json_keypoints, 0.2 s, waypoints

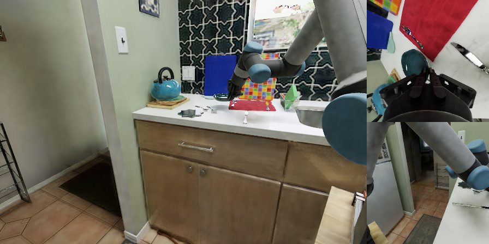R 644 -352 82, 48 -23 -85, -76 37 -53, 8. Camera 137 523 285, 67 -66 -33, -71 -70 -3
{"arm": {"points": [585.9, -324.6, 183.4, 654.2, -357.2, 89.2, 632.9, -346.8, 74.3]}}

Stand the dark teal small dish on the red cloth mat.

{"arm": {"points": [548.9, -393.6, 181.7, 613.9, -424.5, 85.2, 598.7, -417.1, 74.6]}}
